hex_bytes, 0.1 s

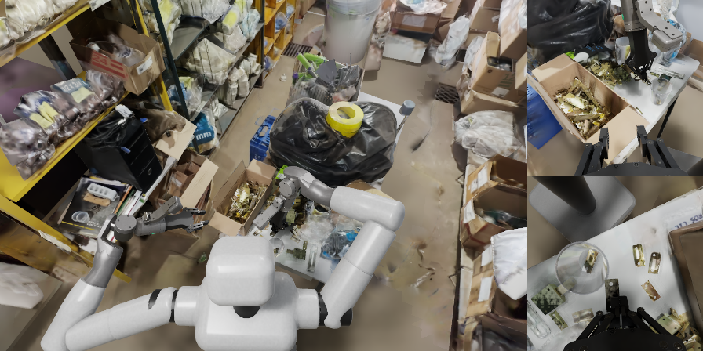R 61 1095 463, -20 95 -24, -72 3 69, 1. L -197 954 446, 85 40 34, 37 0 -93, 35. Camera 1199, 1 84 55, 100 -2 0

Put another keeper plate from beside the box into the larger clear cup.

8277DE7F57ED7C6832FFF80080080080080080080C
